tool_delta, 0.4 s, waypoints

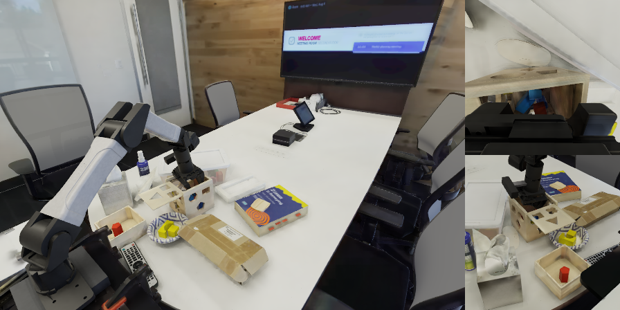R -157 543 770, 8 98 19, 76 -19 62, 45. Camera 640, -1 45 89, 100 2 0

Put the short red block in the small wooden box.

R495500514500501499499
